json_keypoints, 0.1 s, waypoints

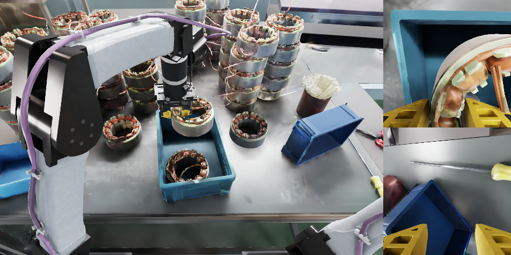R 238 -538 119, 46 24 -85, -88 20 -42, 38. L 353 29 147, 11 4 -99, 13 -99 -3, 27. Camera -77 -14 556, 68 0 -74, -1 -100 -1
{"right": {"points": [182.1, -567.3, 221.6, 263.5, -544.2, 131.7, 212.2, -532.4, 107.0]}, "left": {"points": [340.0, 24.5, 266.0, 356.5, 6.1, 146.3, 350.4, 52.8, 147.5]}}

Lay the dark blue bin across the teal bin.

{"right": {"points": [197.0, -598.6, 222.7, 285.9, -583.4, 138.4, 242.7, -549.5, 119.1]}, "left": {"points": [339.6, 25.6, 276.2, 360.3, 18.6, 157.8, 357.9, 38.5, 157.9]}}
